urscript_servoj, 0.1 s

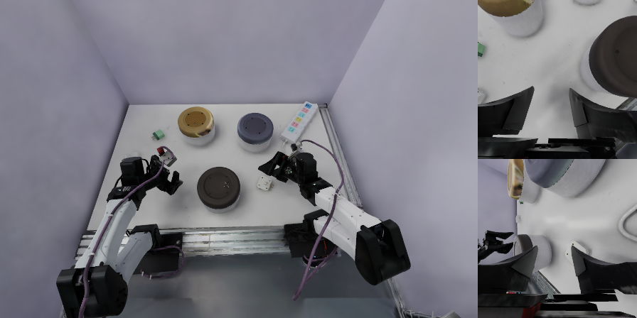R joints 14 53 17 7 -20 45, 249 -159 100, 71 53 -46, 4 -69 -72, 76. L joints 1 49 28 -23 33 29, 241 231 110, 62 -54 -57, -67 -75 -2, 79. Camera -135 6 857, 51 -5 -86, -8 -100 2
servoj([0.2509, 0.9310, 0.2884, 0.1225, -0.3442, 0.7771]) # right
rq_move(34) # right
servoj([0.0221, 0.8597, 0.4954, -0.4001, 0.5732, 0.5075]) # left
rq_move(23) # left

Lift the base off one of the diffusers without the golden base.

servoj([0.2189, 1.1778, 0.3912, 0.2391, -0.8565, 0.8492]) # right
rq_move(46) # right
servoj([0.1074, 1.0682, 0.5899, -0.7695, 0.9902, 1.1643]) # left
rq_move(36) # left
